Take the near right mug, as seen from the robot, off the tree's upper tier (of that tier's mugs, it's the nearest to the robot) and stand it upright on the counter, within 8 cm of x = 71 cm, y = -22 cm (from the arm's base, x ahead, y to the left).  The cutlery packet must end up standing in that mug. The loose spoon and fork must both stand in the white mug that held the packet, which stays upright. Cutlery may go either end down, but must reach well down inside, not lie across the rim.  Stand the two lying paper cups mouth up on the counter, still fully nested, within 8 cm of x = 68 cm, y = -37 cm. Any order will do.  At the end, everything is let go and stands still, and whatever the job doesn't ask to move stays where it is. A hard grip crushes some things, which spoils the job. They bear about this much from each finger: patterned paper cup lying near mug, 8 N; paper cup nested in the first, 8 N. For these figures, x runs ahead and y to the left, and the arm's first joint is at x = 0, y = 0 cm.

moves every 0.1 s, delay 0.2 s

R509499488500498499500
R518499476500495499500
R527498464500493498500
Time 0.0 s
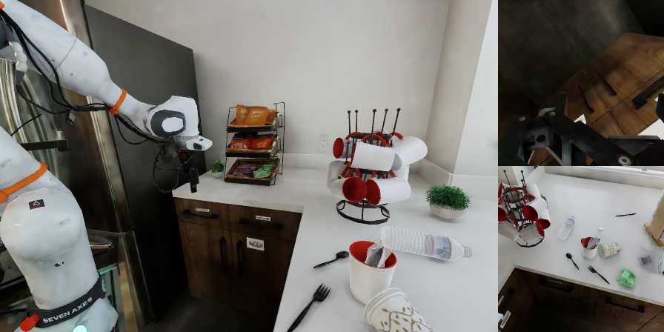C514 R439572441492599512451486586087e380463341

R525497465500493498500
R524495462500493498500
R523493459500492498500
R525493455500490497500
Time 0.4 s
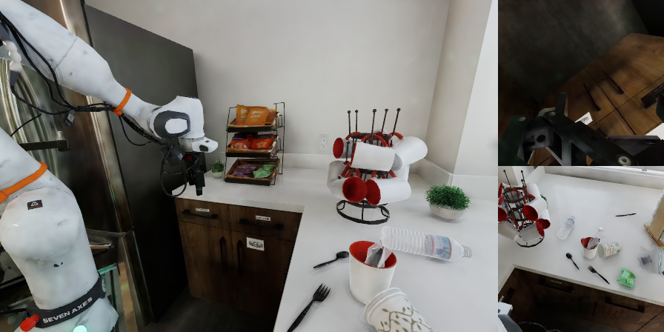C514 R446572434492599512447485583087e380463340

R520493461500492498500
R520493460500492498500
R521493459500491498500
R524493456500490497500
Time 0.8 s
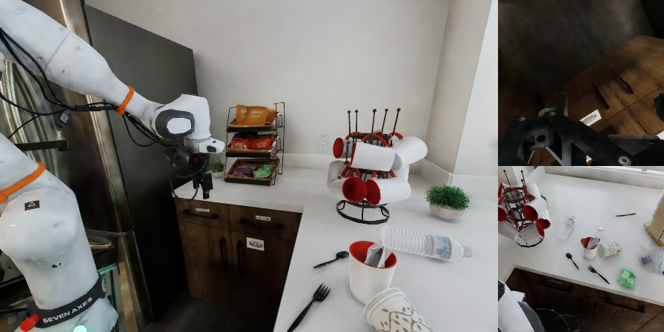C514 R453572425493599512442486580087e379463337

R520494462500492498500
R520494462500492498500
R520494460500491498500
R524494456500491498500
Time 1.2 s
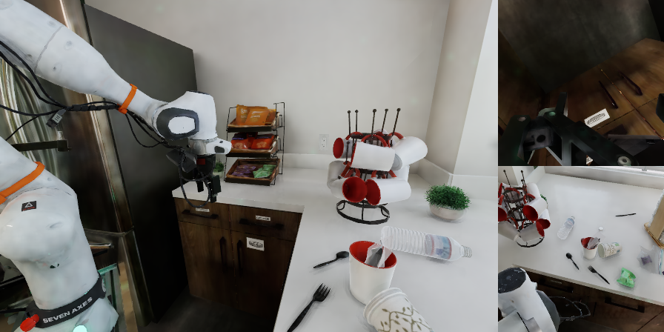C514 R461571414494599512435487575087e378464335

R519494463500492498500
R519494462500492498500
R520493462500491498500
R523493458500490498500
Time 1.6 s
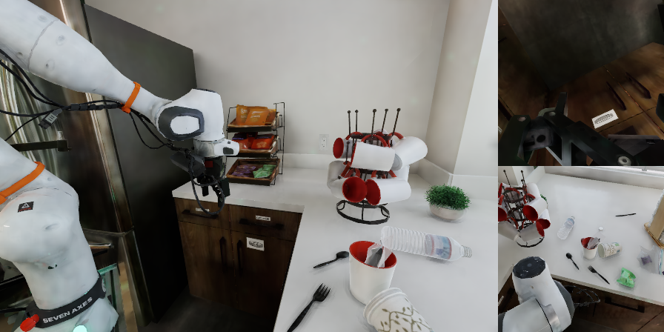C514 R469571404495599512430488571087e378464333

R519492464500492499500
R521492464500492499500
R524490463499491499500
R528490459499490498500
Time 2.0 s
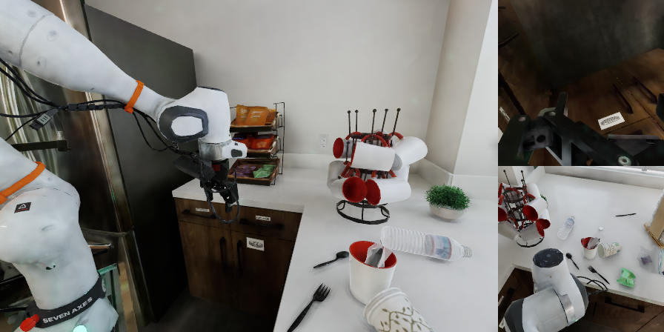C514 R475571394495599513425488566087e379464332

R524491466499492499500
R526493465499492499500
R527494464499491499500
R531495459499490499500
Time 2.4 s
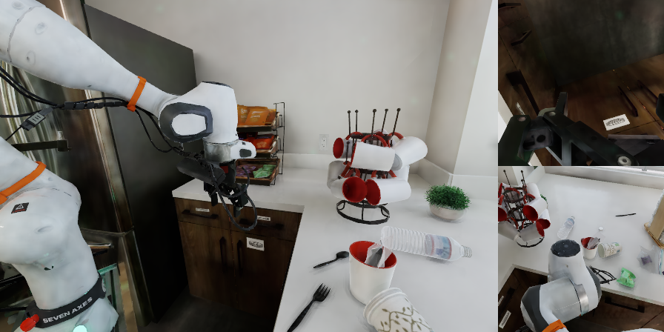C514 R481570385497599513421490561087e379464331

R527495465499492500500
R528495464498492500500
R529495463498491500500
R532494459498490500500
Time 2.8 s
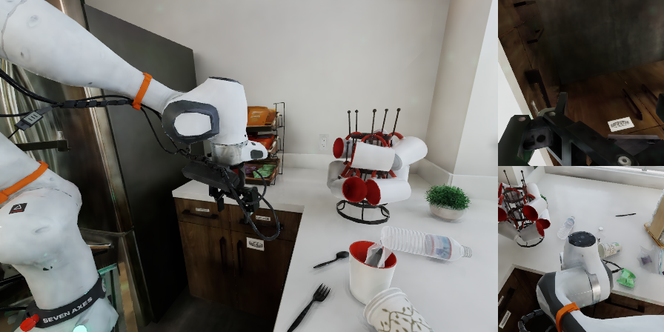C514 R488569376498599514417491555087e382464331

R527495465498492500500
R528495463498492500500
R529495462498491500500
R532495458498490499500
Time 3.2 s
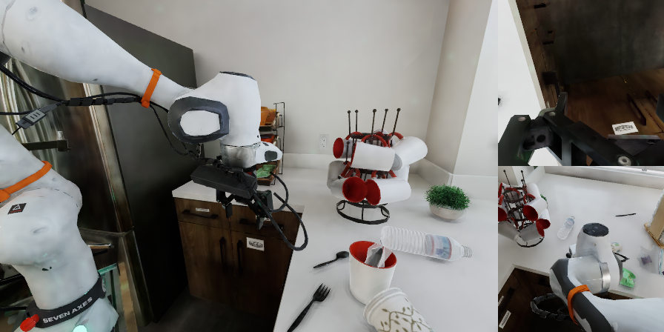C514 R496569366499599514413492549087e386463333

R527495464498492500500
R528495463498492500500
R529495463499492500500
R532495459499491500500
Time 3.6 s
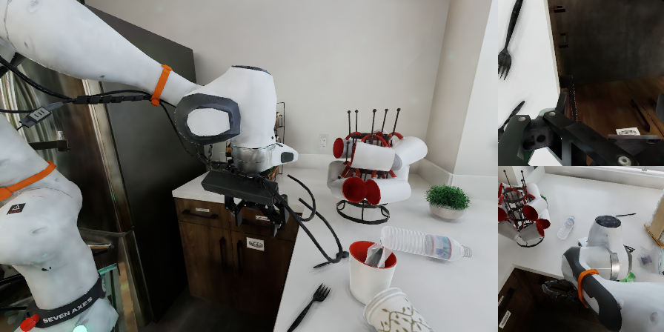C514 R503568356500599513410494543087e391463334

R527495466499492500500
R528495467500492500500
R530495467501492500500
R533494463501491500500
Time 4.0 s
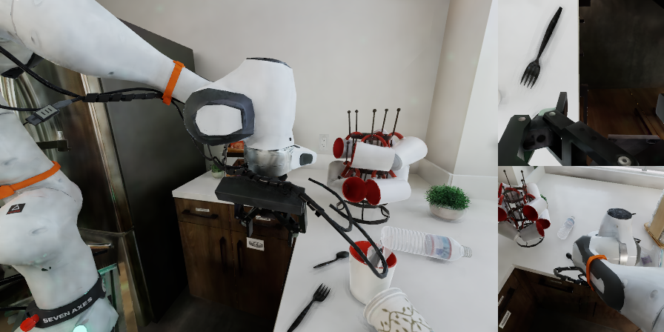C514 R509568346500599512407496537087e396463335

R528495468501493501500
R529495467501492501500
R531495466501492500500
R534494462501491500500
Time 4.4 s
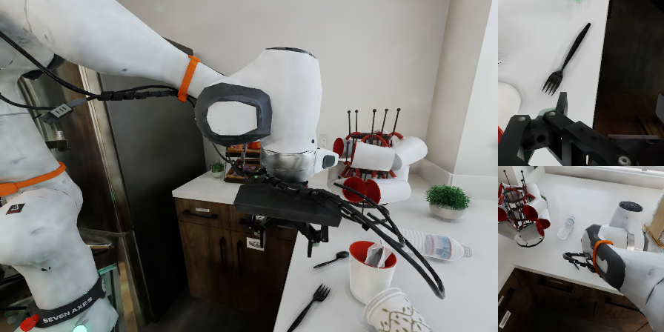C514 R516568337501599512405497530087e403463338

R529495468500493500500
R530496467500492500500
R532496467500491500500
R536496464501490499500
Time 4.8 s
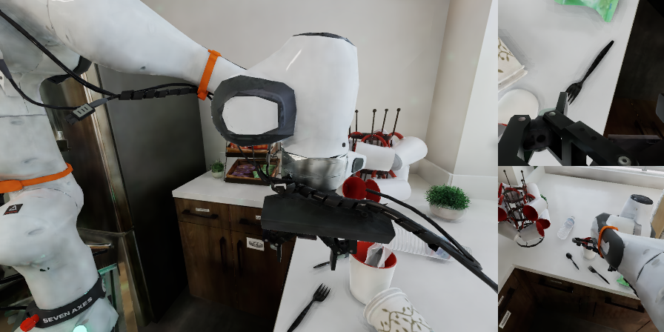C514 R524567326501599513403498523087e412465342

R530496470501492500500
R533499471501492500500
R537501473501490500500
R539502474502489500500
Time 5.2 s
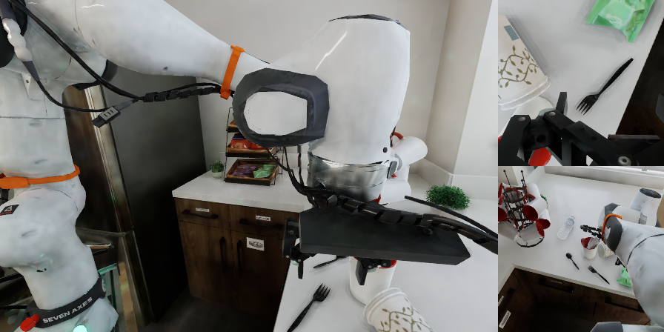C514 R531567318502599513401499517087e420467344

R545506475502488500500
R549511479503487500500
R547512484503487500500
R549515489504486501500
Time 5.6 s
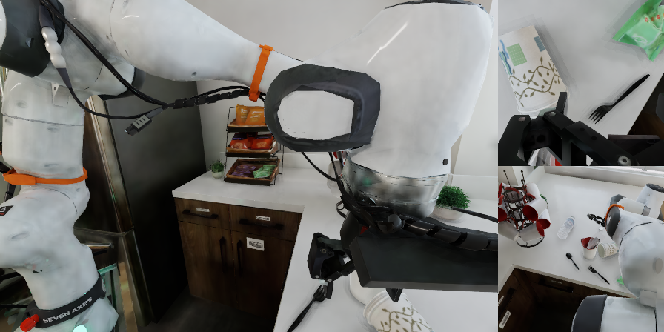C514 R541569310501599515400500506087e433474346

R550517493504486501500
R549516495505486501500
R539511496504490500500
R534509497503491500500
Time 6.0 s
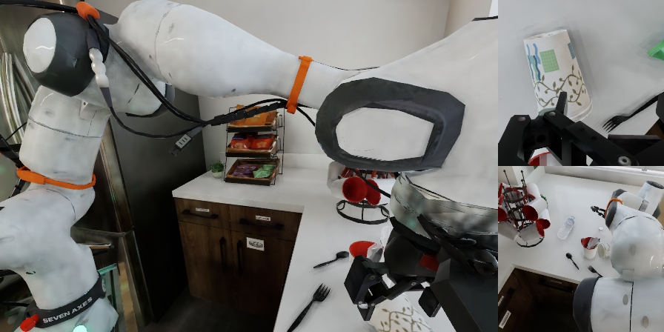C514 R551573308499598518400500496087e445482345

R530506498503492500500
R528504500504492500500
R525503500504493500500
R522503499504493499500
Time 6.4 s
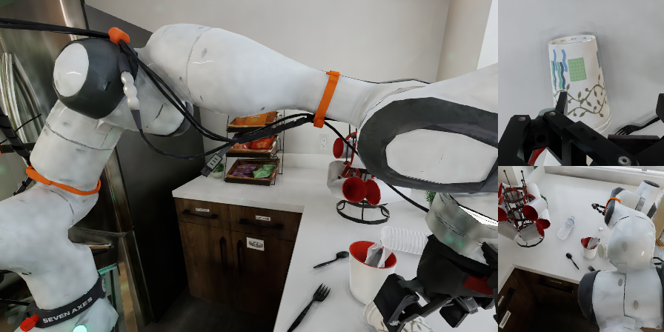C514 R560578307496598520401499488087e454492342

R520502499503494499500
R518501500503495499500
R517500501503495499500
R516500501503495499500
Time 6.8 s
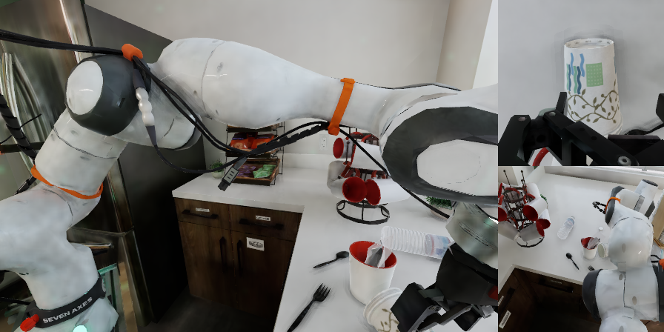C514 R564580307495598521401499484087e458497340

R515499501503496499500
R512498500503496499500
R509497501503497499500
R507496501503498499500
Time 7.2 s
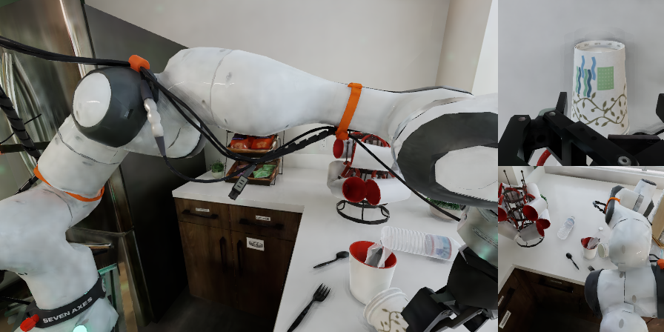C514 R566581307495598521402499481087e460501338

R506496502503498499500
R505495502502498499500
R505496502502498499500
R504496501
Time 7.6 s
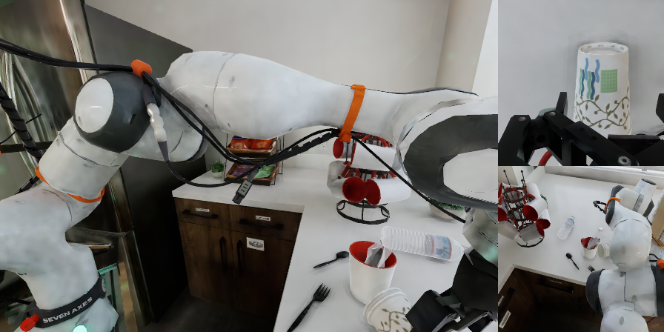C514 R567581307495597522402499481087e461502337

R503498501
hold
hold
hold
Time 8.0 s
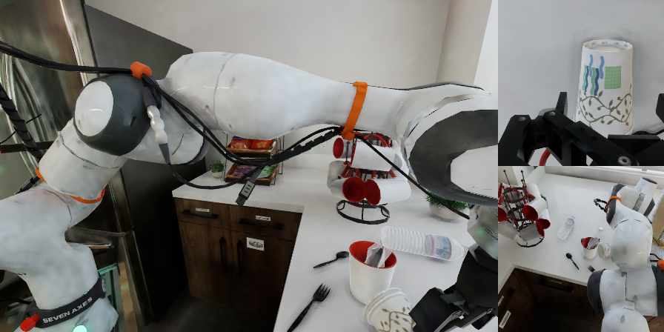C514 R568580307495597523402500479087e462503337

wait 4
R494508508500498500500
R489516517500496500500
R488528519500496500500
R489533518
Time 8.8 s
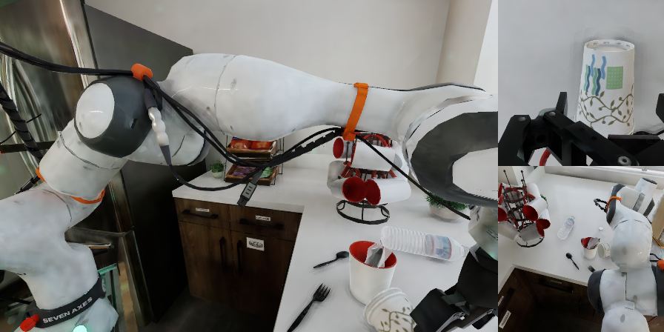C514 R568581308494597524403500477087e462504337

R490527513
R491523509
R492518506
R493516505
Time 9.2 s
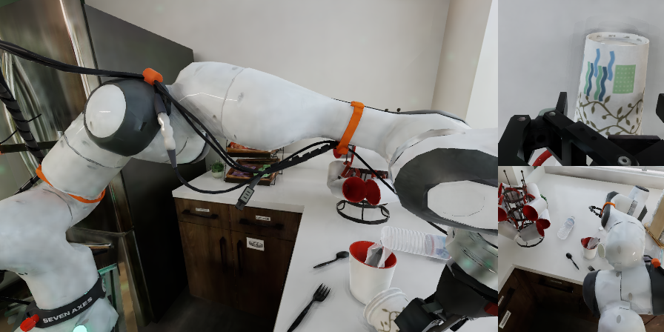C514 R567591313492597524403499475087e462504340

R493514505
R494512505
R495510504
R495509504
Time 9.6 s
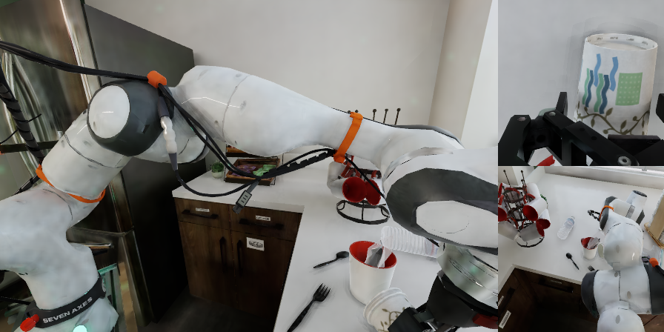C514 R566595314492597524403499475087e463504340

R495510504
R496510504
R496508504
R496505503
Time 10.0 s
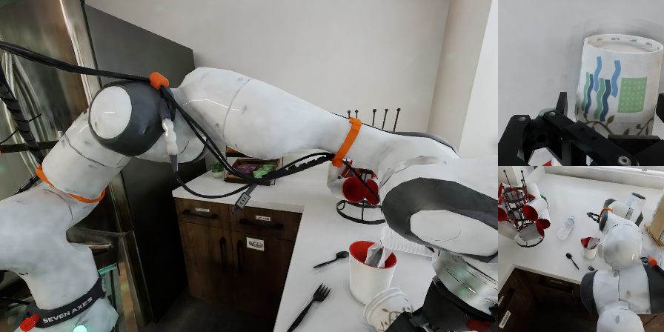C514 R566598314492597524403499475087e463504341

R497503502
R497502501
R497501501
R497501501
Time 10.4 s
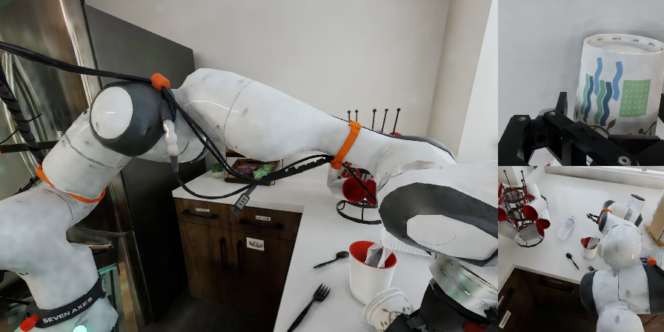C514 R566599315492597524403499475087e463504341

R496501502
R494500503
R494500502
R495500500
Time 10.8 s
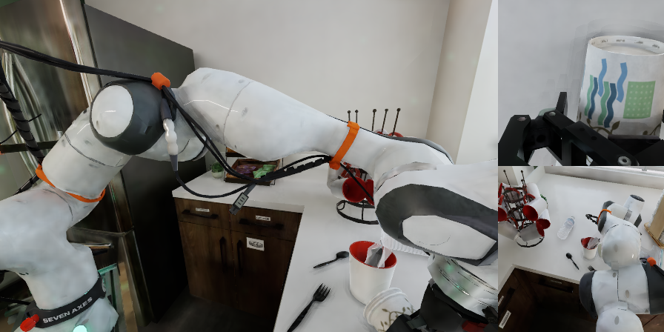C514 R566599315494597523403500475087e462503342

R496500499
R498500499
hold
hold
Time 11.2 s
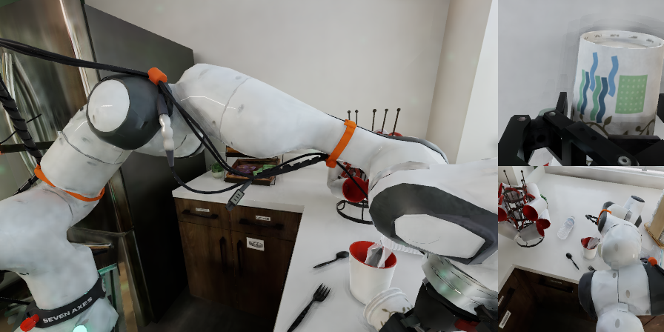C514 R565599315494597524403500475087e461501342

R502501499
R502501499
R502501499
R502501499
R502501499
R502501499
R502501499
R502501499
R502501499
R502501499
R502501499
R502501499500500501492
R501501499500500501492
R501501499500500501493
hold
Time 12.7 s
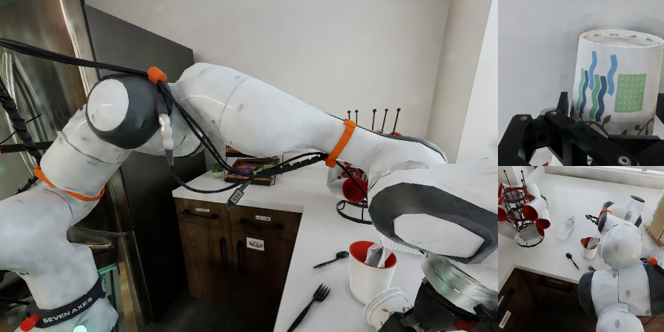C514 R565599316495597524403501475078e461501342

hold
R498499498
R498499499
R497498500
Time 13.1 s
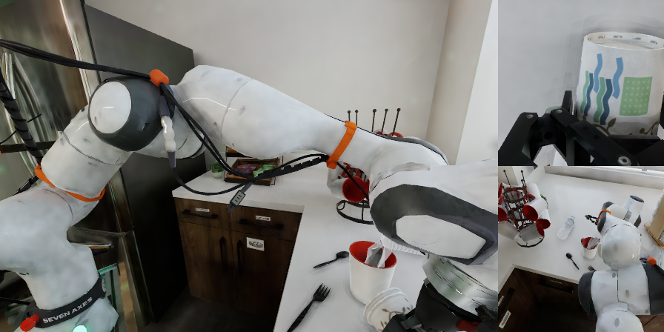C514 R566600315495597523403501475079e462502342

R498499501
R499499501
R498499507507500502500
R497498512513500503500
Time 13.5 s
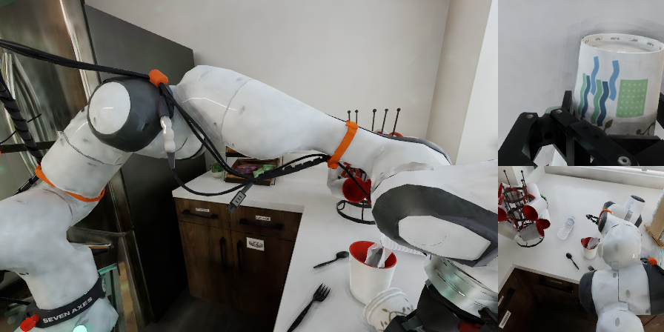C514 R565599315494597524403500475079e462503341

R498498515516501503500
R501498516517501503500
R503497514515501501500
R505495514512500501500
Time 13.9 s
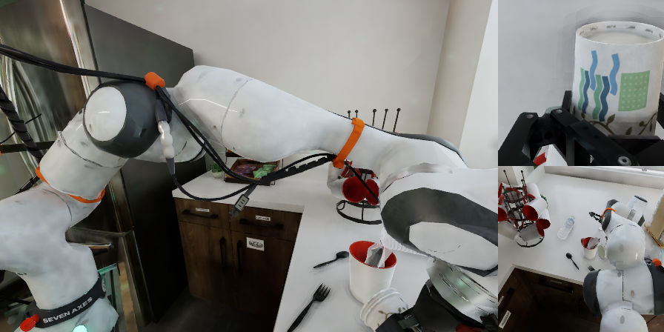C514 R562598318489593535403498475079e463504338

R506491510510501500500
R507486507510502500500
R508481501509504499500
R509478496508507499500
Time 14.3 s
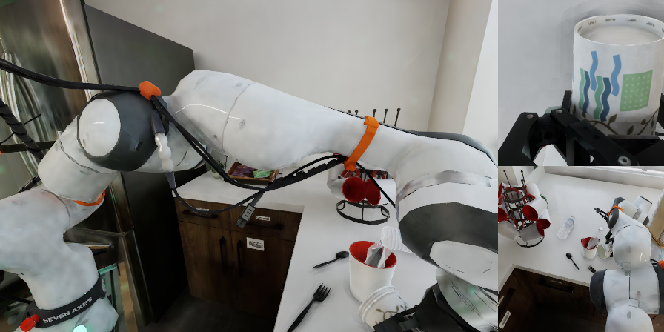C514 R562596320487589543403498475079e463507334

R513473494510512499500
R516468495513516500500
R519465496515520500500
R521463496516522500500
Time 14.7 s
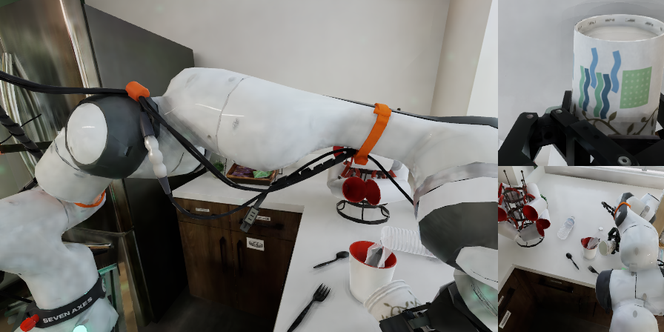C514 R564589318491585551401499484079e463508329

R524465498514524499500
R526466502512525498500
R528468506509527498500
R531467509506529498500
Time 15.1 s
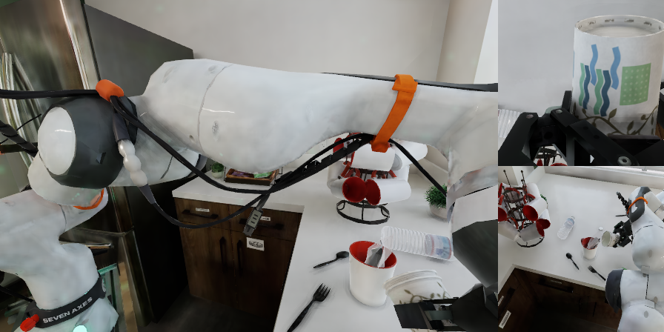C514 R569579314503578563400499506079e461508324

R529467511505531498500
R527468512505531498500
R524471515504531498500
R521473516504532498500
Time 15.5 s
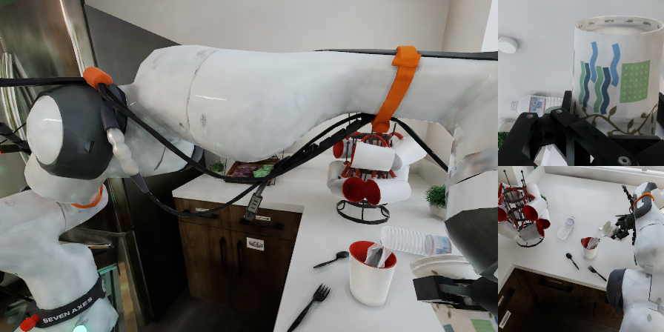C514 R579571315521575563405500532079e459503326

R520477520503532498500
R518480524503532498500
R516485529503532499500
R515489532503532499500
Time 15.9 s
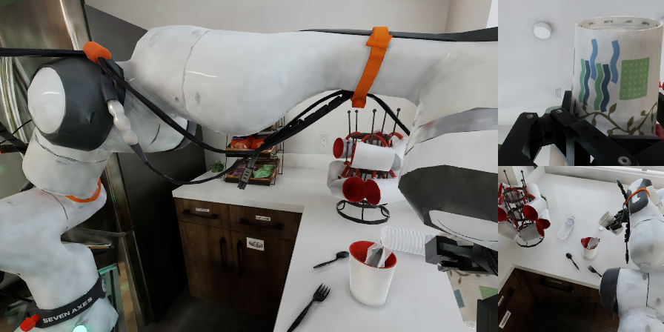C514 R590563320540573556418501557079e456496332

R514492535502532499500
R513494536502532499500
R504497524501524500500
R502498523501524500500
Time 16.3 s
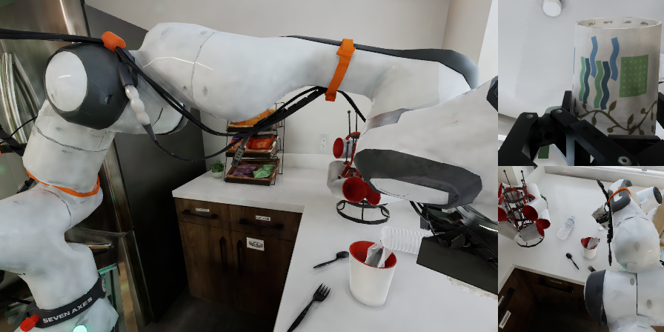C514 R598560329553572545435501576079e453491340

R503498521501526499500
R501499527501529498500
R497500535500530497500
R488503540500530497500
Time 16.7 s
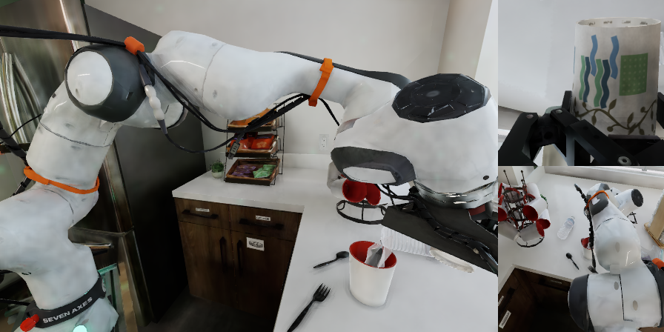C514 R603559339563571533454500589079e452489349

R480505539500529496500
R477505524499522497500
R471506520499521497500
R469506517498522496500
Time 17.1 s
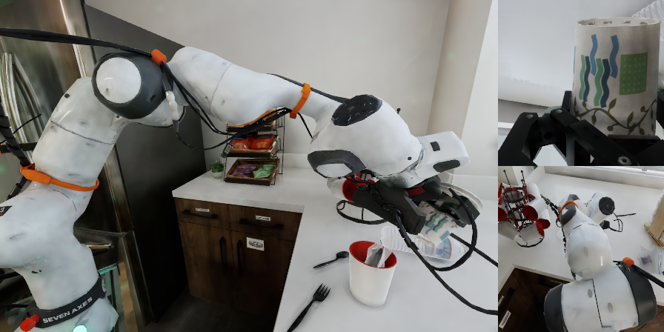C514 R605559357573567514482499598079e449488362

R470505513498520496500
R469507520498521495500
R469511523498522493500
R474510514497519493500
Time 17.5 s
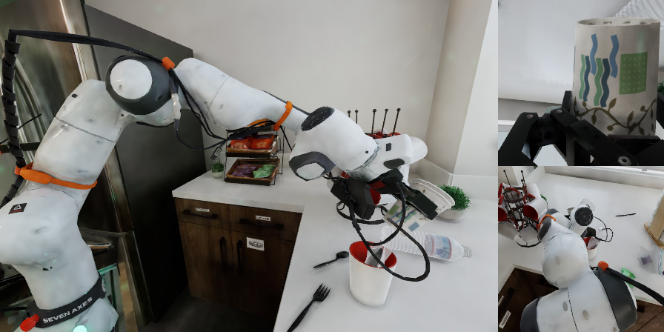C514 R600561365576565502499498600079e445489373

R476517511495517490500
R478520504494516488500
R480520497494515487500
R481519492494513487500
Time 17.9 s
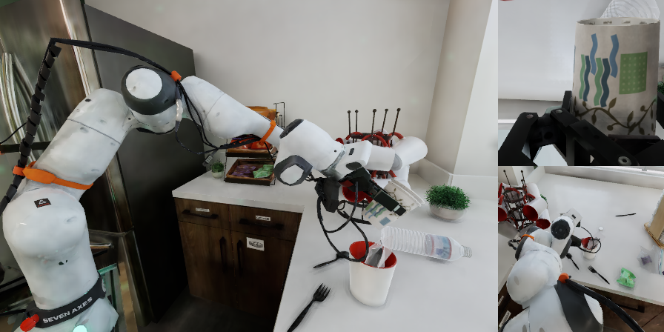C514 R595565375579561491513498599079e441492386

R484515490495510487500
R485510487495508489500
R486507486496507491500
R487504487497506492500
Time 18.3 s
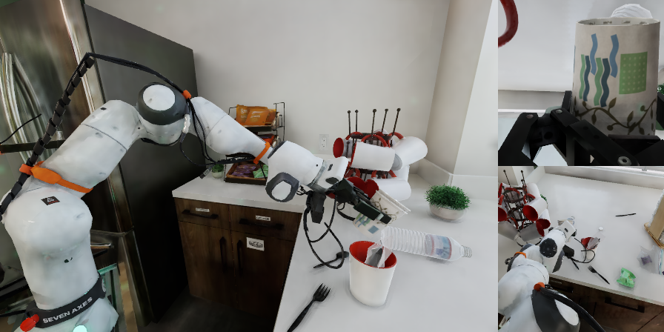C514 R592572378584552482522500598079e441500395

R487502489498506493500
R487502491498505493500
R487502491498505493500
R488501492498505493500
